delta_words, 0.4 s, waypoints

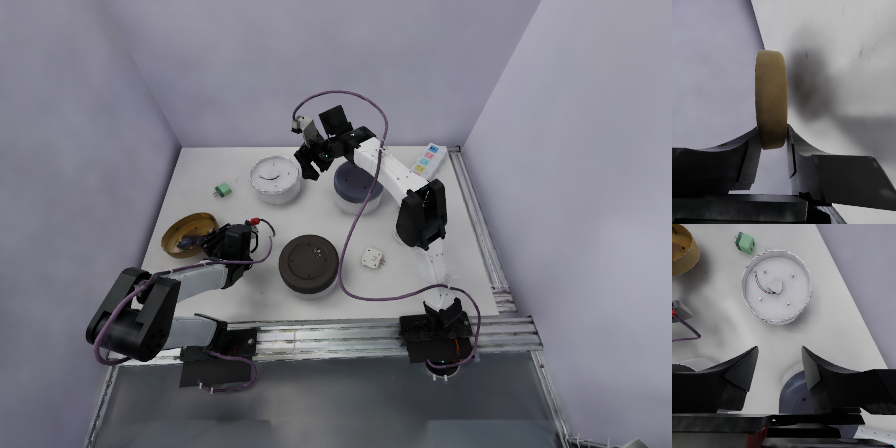R -73 679 610, -70 64 33, 43 0 90, 70. L -388 778 389, -64 41 65, 28 91 -30, 35. Camera 857, 1 86 51, 100 -2 0

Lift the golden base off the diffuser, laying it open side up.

R down 3 near 1 tipaway 0 close 1 L left 1 down 2 away 6 tipnear 3 tipright 3 open 33
